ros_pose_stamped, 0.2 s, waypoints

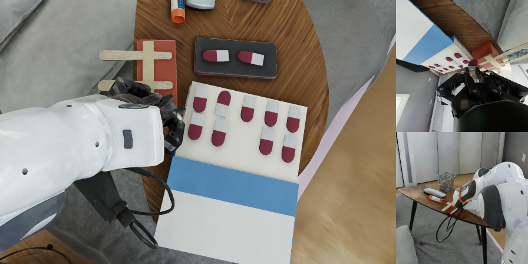R 490 -433 73, 49 -40 -77, 65 76 3, 25. Camera 299 -480 629, 27 0 -96, 10 -99 3
pose: {position: {x: 0.4904, y: -0.4331, z: 0.0732}, orientation: {x: 0.334, y: 0.881, z: -0.105, w: 0.319}}
gripper: {position: 0.0246}

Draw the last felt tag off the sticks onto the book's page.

pose: {position: {x: 0.4990, y: -0.4776, z: 0.0719}, orientation: {x: 0.248, y: 0.904, z: -0.067, w: 0.342}}
gripper: {position: 0.0000}
